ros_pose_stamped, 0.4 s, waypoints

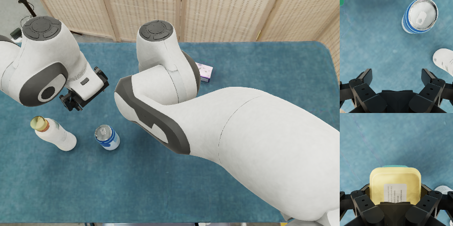R 561 61 135, -5 4 -100, -89 46 6, 68. L 552 270 155, 2 3 -100, -79 62 0, 85. Camera 246 -8 850, 37 3 -93, 8 -100 0
right_pose: {position: {x: 0.5607, y: 0.0613, z: 0.1347}, orientation: {x: 0.519, y: -0.854, z: -0.030, w: 0.010}}
right_gripper: {position: 0.0684}
left_pose: {position: {x: 0.5519, y: 0.2697, z: 0.1553}, orientation: {x: -0.437, y: 0.899, z: 0.008, w: 0.014}}
left_gripper: {position: 0.0848}

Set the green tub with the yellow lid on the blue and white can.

right_pose: {position: {x: 0.5016, y: 0.1388, z: 0.1839}, orientation: {x: 0.442, y: -0.897, z: -0.008, w: 0.004}}
right_gripper: {position: 0.0285}
left_pose: {position: {x: 0.6466, y: 0.3069, z: 0.1699}, orientation: {x: -0.429, y: 0.904, z: -0.003, w: -0.005}}
left_gripper: {position: 0.0850}
